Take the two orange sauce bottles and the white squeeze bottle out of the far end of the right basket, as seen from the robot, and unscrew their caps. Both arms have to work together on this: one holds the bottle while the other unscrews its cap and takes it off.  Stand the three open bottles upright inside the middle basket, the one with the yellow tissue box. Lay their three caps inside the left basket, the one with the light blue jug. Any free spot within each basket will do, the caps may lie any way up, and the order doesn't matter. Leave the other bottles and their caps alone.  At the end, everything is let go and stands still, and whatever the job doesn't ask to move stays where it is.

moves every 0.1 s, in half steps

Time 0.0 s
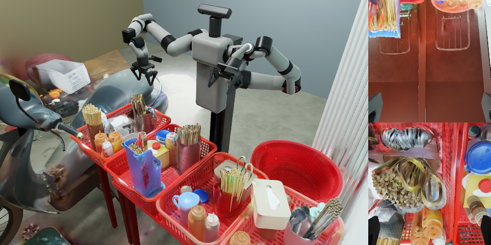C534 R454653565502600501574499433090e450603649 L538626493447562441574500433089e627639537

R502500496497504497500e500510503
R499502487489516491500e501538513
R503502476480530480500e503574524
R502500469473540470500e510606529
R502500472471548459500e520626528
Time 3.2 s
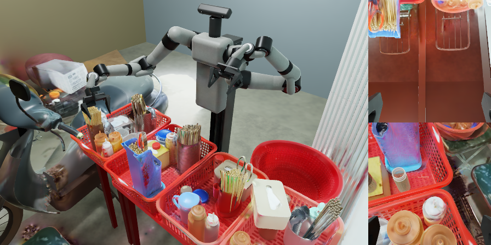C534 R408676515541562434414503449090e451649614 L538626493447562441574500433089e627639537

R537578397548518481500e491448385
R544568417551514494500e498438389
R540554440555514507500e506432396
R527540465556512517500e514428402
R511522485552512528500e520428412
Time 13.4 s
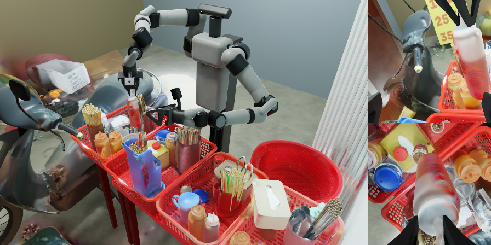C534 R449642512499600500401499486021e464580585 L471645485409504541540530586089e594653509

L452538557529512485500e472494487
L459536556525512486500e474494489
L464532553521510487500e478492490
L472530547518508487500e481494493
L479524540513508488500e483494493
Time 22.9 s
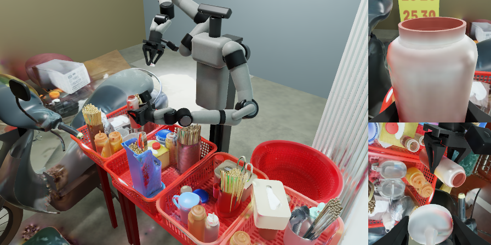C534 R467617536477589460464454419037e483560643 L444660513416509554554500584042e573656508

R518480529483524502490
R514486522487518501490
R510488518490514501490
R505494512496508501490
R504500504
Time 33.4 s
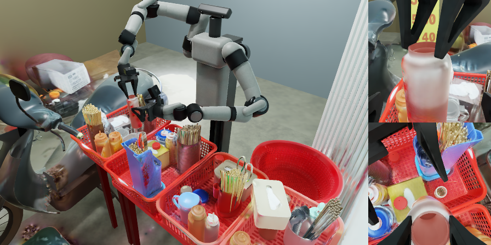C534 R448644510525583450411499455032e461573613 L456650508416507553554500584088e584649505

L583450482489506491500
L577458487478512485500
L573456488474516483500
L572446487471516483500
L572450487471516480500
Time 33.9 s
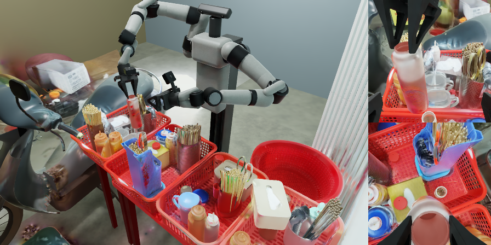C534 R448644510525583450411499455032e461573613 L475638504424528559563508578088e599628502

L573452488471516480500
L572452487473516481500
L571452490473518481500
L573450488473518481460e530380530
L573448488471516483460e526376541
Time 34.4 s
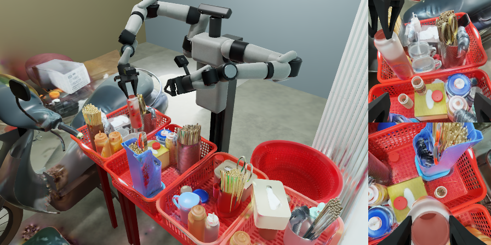C534 R448644510525583450411499455032e461573613 L493626501439553559575514565064e608602505

L567452485471514483461
L560460486474512483482
L547468490484510488500
L539470489486506491500
L520482495493504495500
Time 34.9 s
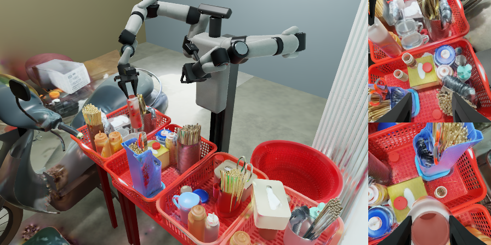C534 R448644510525583450411499455032e461573613 L506618499451569553582515555035e611584514

L509494498e501498504
hold
hold
L500494500
L501496499
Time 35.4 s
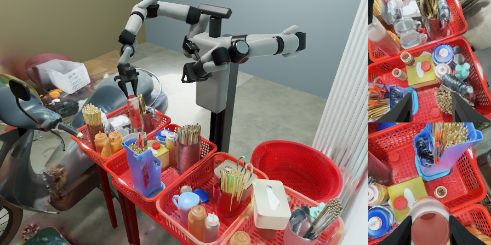C534 R448644510525583450411499455032e461573613 L506618499452569554582515555035e611583515

hold
hold
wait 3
R507506493e496504493
R525520474505496503490e489516472
R554536449510494505490e481532442
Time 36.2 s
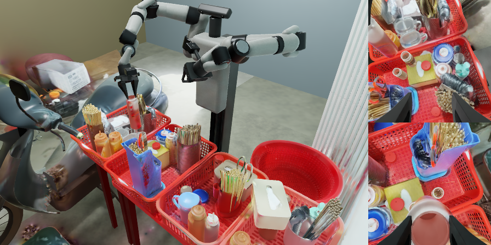C534 R449644506522584450411497455032e460575610 L506617499452570553582515555035e611583515

R589556428512490505490e476552417
R614560417512486505490e476572401
R622550412510488505490e480588394
R627534413505492503490e492600395
R622518420500496500490e501606402
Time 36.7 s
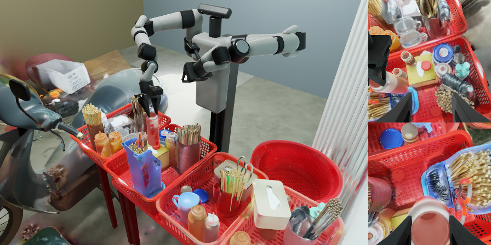C534 R475652485519588456414493449032e456593587 L506617499452570553582515555035e611583515

R606500432496502496490e512604414
R582488448496506493490e520596429
R559484464496508493490e523582445
R538488477498508491490e521562460
R525496489500506494490e514540477
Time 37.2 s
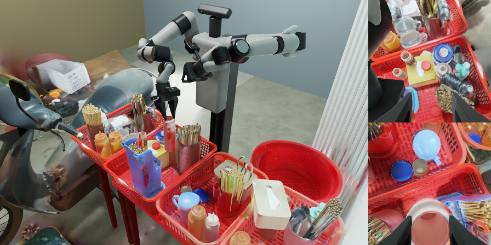C534 R491648473519585451411494455032e460612572 L506617499452570553582515555035e611583515

R510502496e508518491
R504504502
hold
hold
hold
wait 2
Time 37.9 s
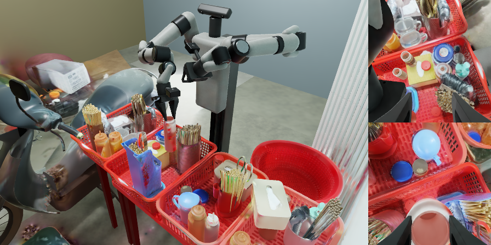C534 R491648473519585452410495456032e461615571 L506617499452570553582515555035e611583515

R499522496e500506500
R499576487500500497490e500522503
R498646483e503544506
R493694493e505560509
R495698507e507562510
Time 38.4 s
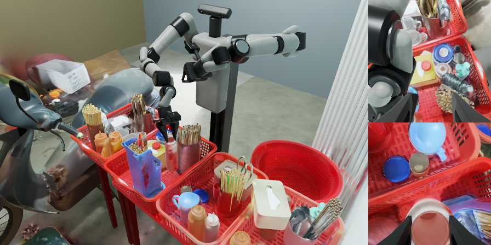C534 R491678471520585452411496455032e461622572 L506617499452570553582515555035e611583515

R499666517e507552510
R501606516e505532506
R498542504e503512503
R496502496
R497496494
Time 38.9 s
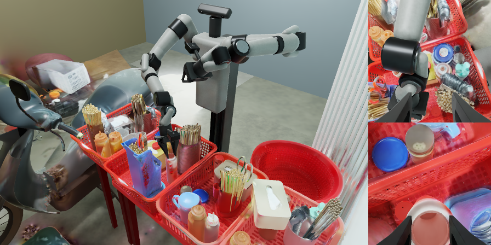C534 R491698474520586453410497456032e462629573 L506617499452570553582515555035e611583515

R499496496
R499496496
R499496496
R499498496
hold
hold
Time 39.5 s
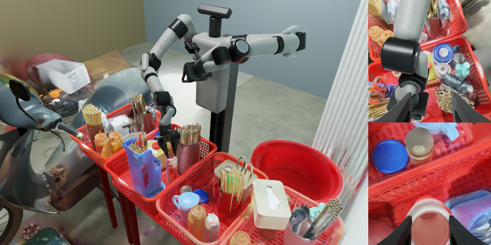C534 R491697474520585452410496456032e462629573 L506617499452570553582515555035e611583515

hold
R500504500
R500506500
R500510500
R500512500
R503512500
R504512502
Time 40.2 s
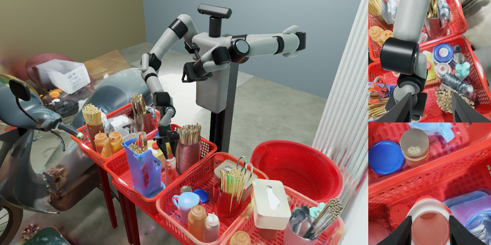C534 R490697473519585451410495456032e462629573 L506617499452570553582515555035e611583515

R505514503
R505516503
R505516503
R505514503
R505514503
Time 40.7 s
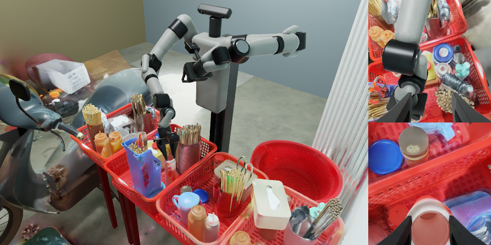C534 R490699472519585451410495456032e463630573 L506617499452570553582515555035e611583515

R505516503
R508516503
R507516505
R505516503
R505516503
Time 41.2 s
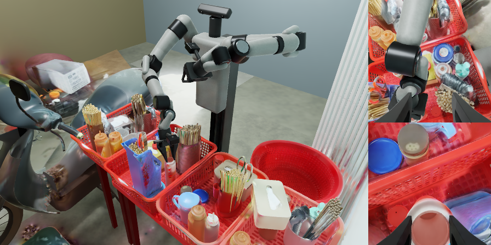C534 R490702472519585451410495456032e463631573 L506617499452570553582515555035e611583515

R505516503
R507514505
R505514503
R505516503
R505516503
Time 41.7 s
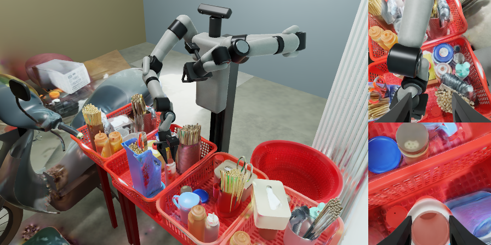C534 R490704472519585451410495456032e464632572 L506617499452570553582515555035e611583515

R507516505
R505514503
R505516503
R505514503
R507512505
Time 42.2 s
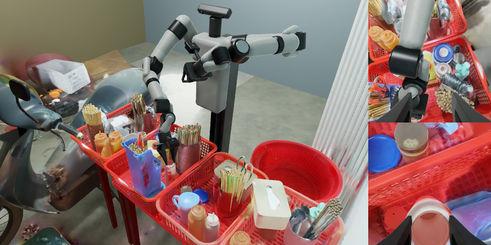C534 R490706472519585451410495456032e464633572 L506617499452570553582515555035e611583515

R500500500500500500490
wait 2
R503504503
R503504503501500499514
R501504501500500500512
R501504501500500500511
hold
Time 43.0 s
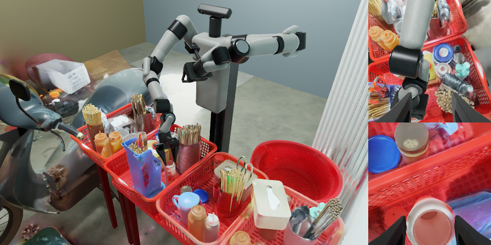C534 R490706472519585451410495456043e464633572 L506617499452570553582515555035e611583515

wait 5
R500490500
R500478500
R501458501
R496442501
R487426504
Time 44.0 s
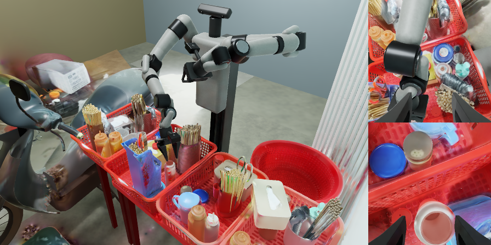C534 R491697472521584450410496456043e462629573 L506617499452570553582515555035e611583515

R482416510
R460418528
R437424543
R419438556
R416440559
